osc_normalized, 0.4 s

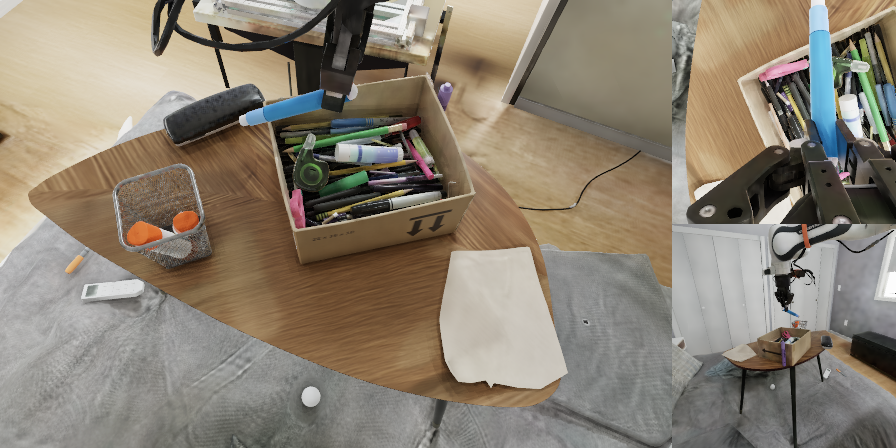R 651 233 230, 12 -13 -98, -99 -13 -11, 17. Camera 941 319 552, -42 -12 -90, -28 96 0

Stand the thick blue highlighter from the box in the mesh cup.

[0.125, -0.205, 0.050, 0.231, 0.004, -0.169, 1.00]
